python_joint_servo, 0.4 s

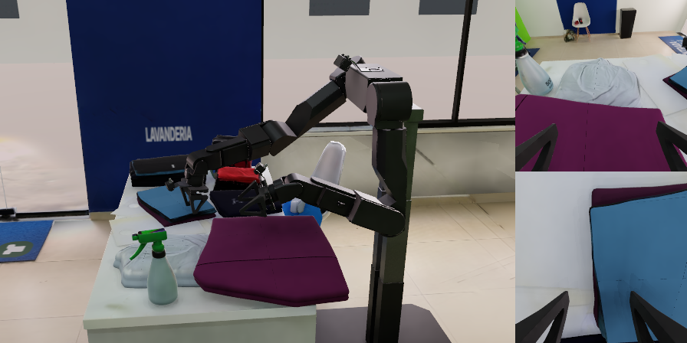R joints -55 -6 37 -32 -21 -3 76, 608 -35 61, 16 -4 -99, 38 -92 10, 61. L joints -1 -5 1 113 6 0 -42, 446 229 176, 94 -1 -34, -1 -100 0, 99. Camera 552 1788 853, -9 -94 -34, -100 10 0
right.servo_j([-0.952, -0.109, 0.651, -0.561, -0.373, -0.051, 1.325])
right.gripper.move(0.061)
left.servo_j([-0.017, -0.091, 0.022, 1.978, 0.097, -0.001, -0.737])
left.gripper.move(0.099)

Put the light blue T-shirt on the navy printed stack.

right.servo_j([-0.957, -0.115, 0.653, -0.548, -0.375, -0.049, 1.324])
left.servo_j([-0.021, -0.089, 0.020, 1.976, 0.094, -0.001, -0.731])
